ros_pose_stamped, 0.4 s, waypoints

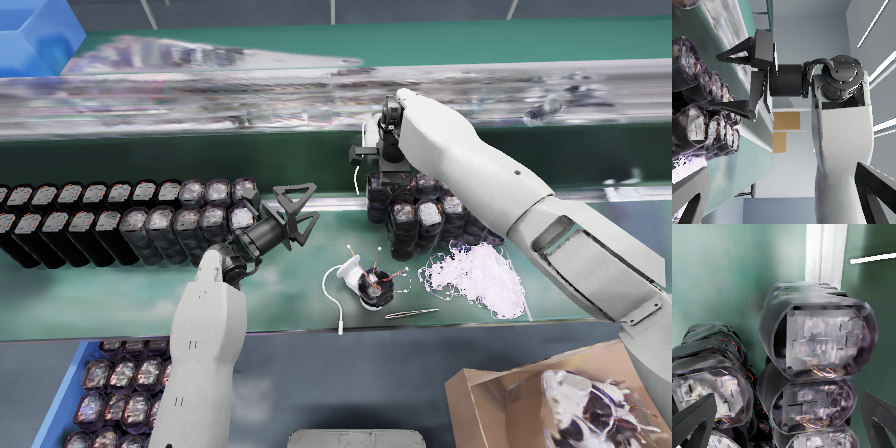R 719 -70 180, 2 -1 -100, 100 0 2, 89. L 559 114 293, 67 -74 0, -1 -1 100, 89. Base. Head 0 58. Camera 160 60 834, 54 1 -84, 0 -100 -1
right_pose: {position: {x: 0.7188, y: -0.0700, z: 0.1796}, orientation: {x: 0.705, y: 0.709, z: 0.003, w: 0.010}}
right_gripper: {position: 0.0894}
left_pose: {position: {x: 0.5589, y: 0.1136, z: 0.2934}, orientation: {x: 0.661, y: 0.249, z: 0.259, w: 0.658}}
left_gripper: {position: 0.0889}
base: {forward: 0.0000, left: 0.0000, turn_left: 0.000}
head: {pan: 0.000, tilt: 1.011}

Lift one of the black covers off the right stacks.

right_pose: {position: {x: 0.7453, y: -0.0525, z: 0.1703}, orientation: {x: 0.711, y: 0.703, z: 0.001, w: 0.010}}
left_pose: {position: {x: 0.5590, y: 0.1137, z: 0.2937}, orientation: {x: 0.661, y: 0.248, z: 0.259, w: 0.659}}
